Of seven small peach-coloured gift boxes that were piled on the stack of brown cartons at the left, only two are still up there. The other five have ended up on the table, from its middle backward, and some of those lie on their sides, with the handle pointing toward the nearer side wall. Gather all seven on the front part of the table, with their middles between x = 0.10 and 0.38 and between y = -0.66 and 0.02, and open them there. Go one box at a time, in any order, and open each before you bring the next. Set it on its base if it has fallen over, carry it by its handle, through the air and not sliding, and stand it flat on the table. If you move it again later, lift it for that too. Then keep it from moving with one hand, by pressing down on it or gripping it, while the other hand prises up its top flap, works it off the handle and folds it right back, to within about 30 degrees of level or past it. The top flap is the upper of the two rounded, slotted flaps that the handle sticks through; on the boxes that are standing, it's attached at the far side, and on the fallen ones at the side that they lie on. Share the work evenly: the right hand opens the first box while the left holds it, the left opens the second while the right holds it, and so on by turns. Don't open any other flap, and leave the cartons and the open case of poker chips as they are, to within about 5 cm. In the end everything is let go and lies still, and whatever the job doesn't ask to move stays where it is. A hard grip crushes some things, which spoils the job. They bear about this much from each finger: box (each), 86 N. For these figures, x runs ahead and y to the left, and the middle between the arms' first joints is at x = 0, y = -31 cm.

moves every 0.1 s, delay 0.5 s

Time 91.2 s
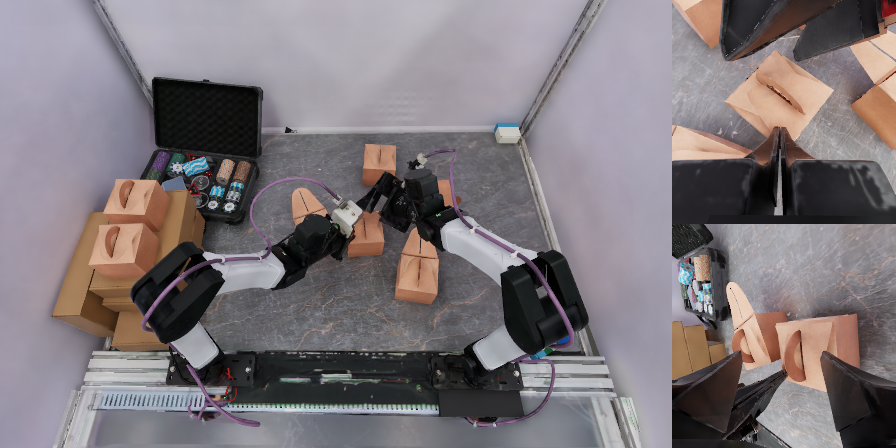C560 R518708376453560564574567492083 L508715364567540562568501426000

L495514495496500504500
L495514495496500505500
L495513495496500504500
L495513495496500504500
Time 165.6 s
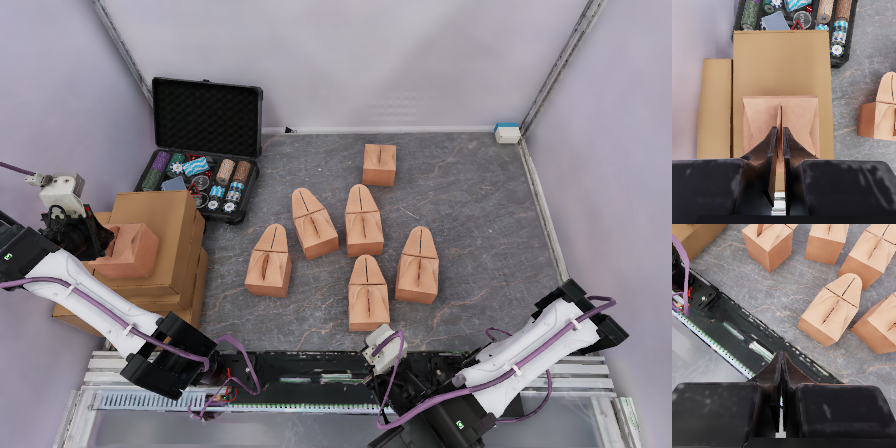C560 R509683284447544572580498560000 L383667342500559581600498501004

L498472499498497501496
L500479498497498499496
L502492497496498498496
L501500498496498497496
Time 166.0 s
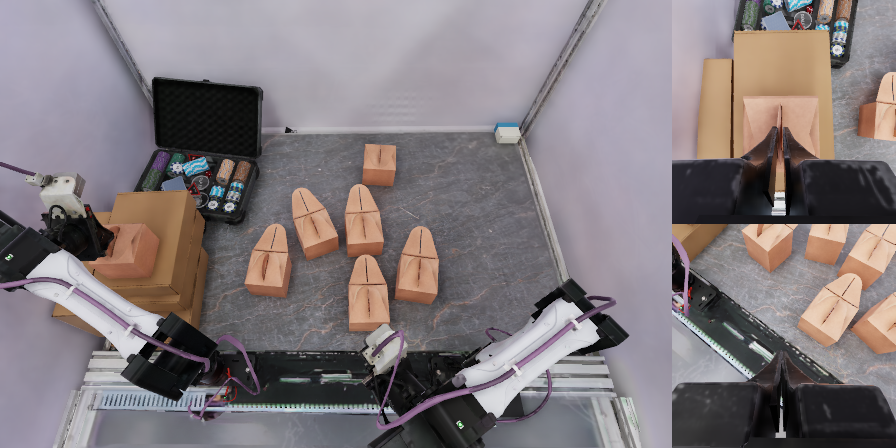C560 R509683284447544572580498560000 L383667342500559581600499501004

L501504498497498498496
L500503498497498499496
L499503499498498500496
L498502499498498500496
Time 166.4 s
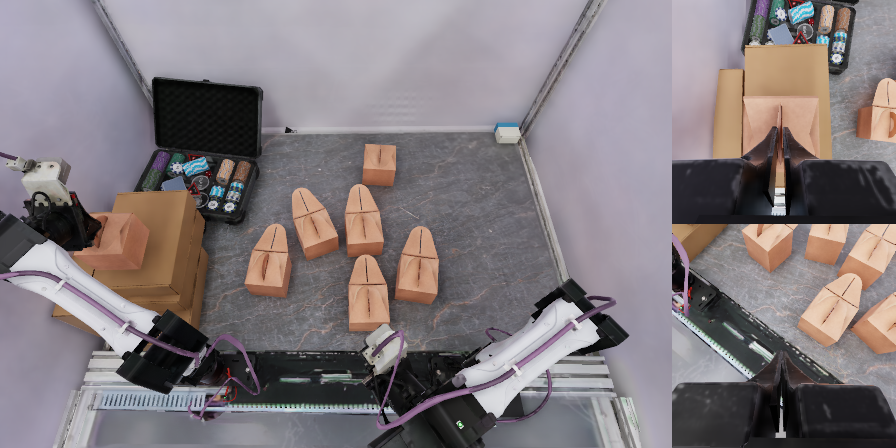C560 R509683284447544572580498560000 L382657342498558581600501501004

L498502500
L498501500
hold
hold
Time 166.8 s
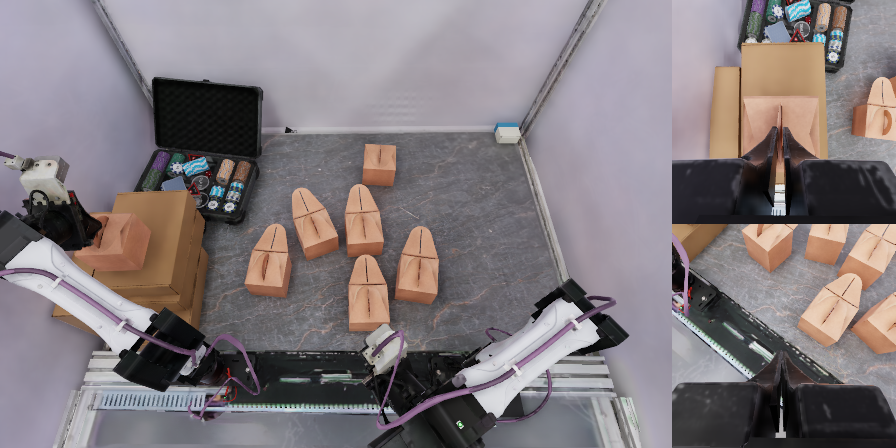C560 R509683284447544572580498560000 L382657342500560580600499501004

hold
hold
hold
L504495502
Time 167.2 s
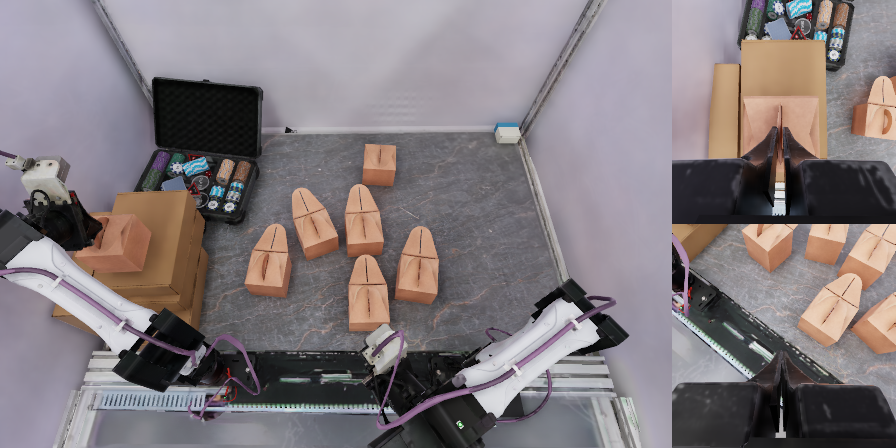C560 R509683284447544572580498560000 L382658342499561579600498503004

L508491504
L519482507501501501496
L527474508501501501496
L524478505
L527476503500500500496
L529477502
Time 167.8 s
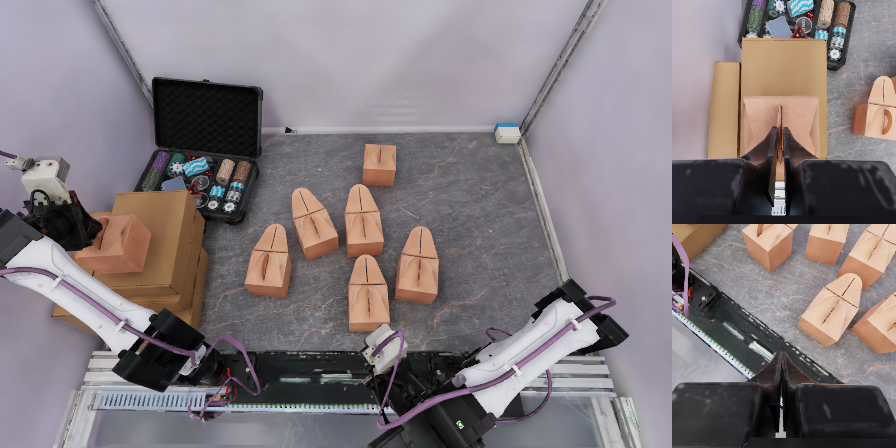C560 R509683284447544572580498560000 L383657342499561579600498503004

L534473503498499499496
L526481502
L524485501497497497496
L524489502496496497496
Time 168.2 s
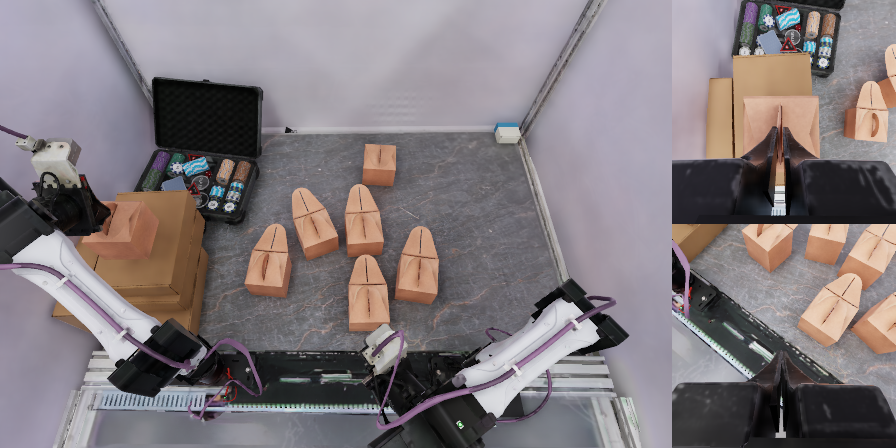C560 R509683284447544572580498560000 L389651346501560580600500499004

L530485505496497498496
L537485505498498499496
L536489503498496499496
L534494503497494499496
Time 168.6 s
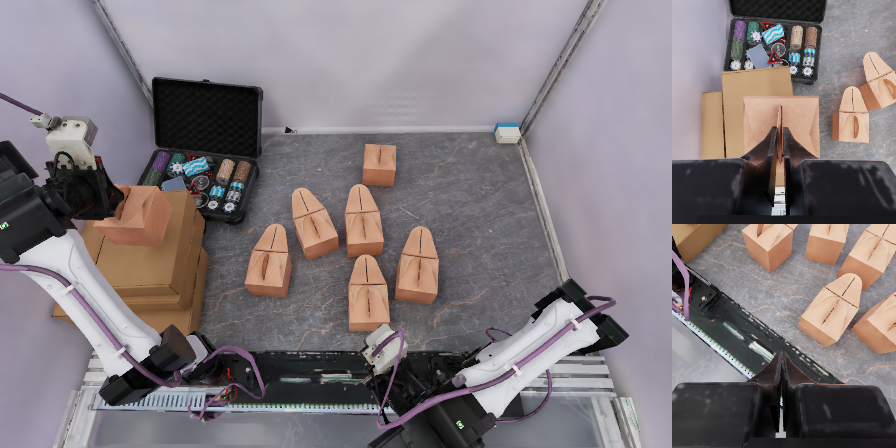C560 R509683284447544572580498560000 L400641348503559581600502496004

L533496503498494499496
L532497505499493500496
L532500506499492500496
L519500506500491501496
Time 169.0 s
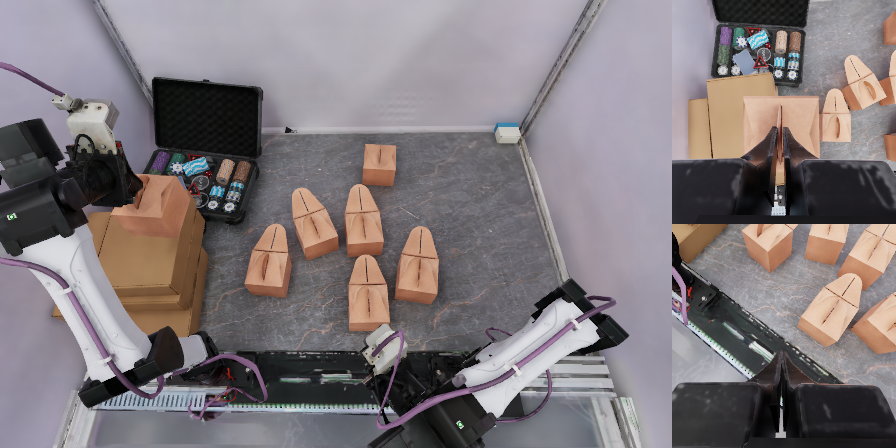C560 R509683284447544572580498560000 L414636351508560580599500490004

L517502506501491501496
L519503505502491501496
L526505505503493502496
L532513503503495501496
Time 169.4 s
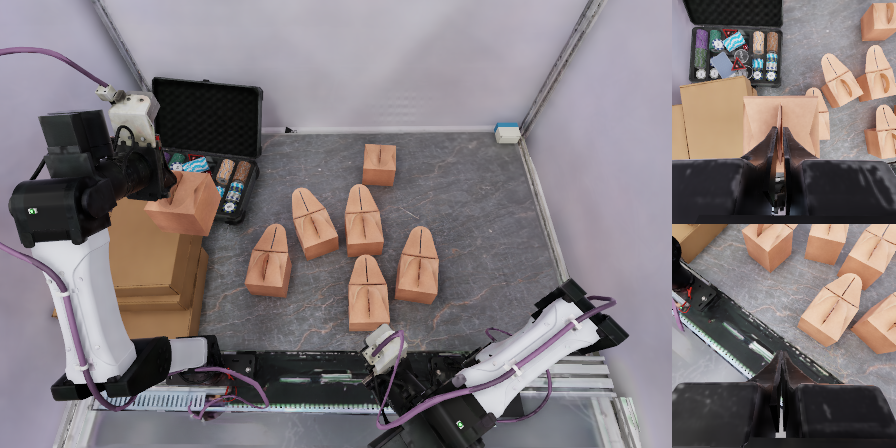C560 R509683284447544572580498560000 L427636352512562578599499486004

L527519503503493501496
L524520502504492501496
L521518499506492500496
L521518498508493498496
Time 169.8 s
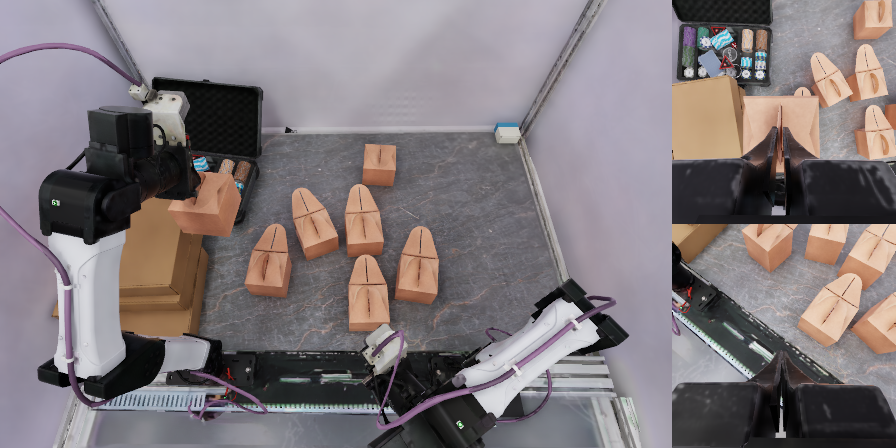C560 R509683284447544572580498560000 L438637352512563577599499486004

L520521496508493498496
L512513500507493498496
L513513501507493498496
L516516501507494498496
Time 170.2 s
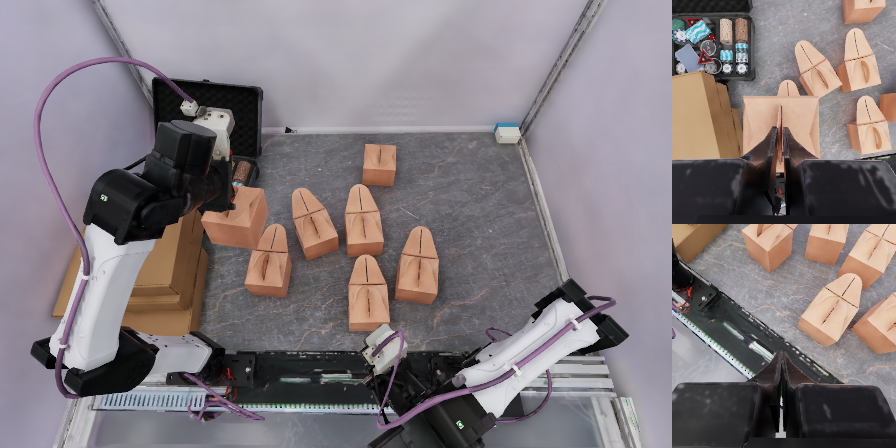C560 R509683284447544572580498560000 L452646349512567574598502482004

L521525497506495499496
L516518498506496499496
L515516499507494498496
L516517500507494497496
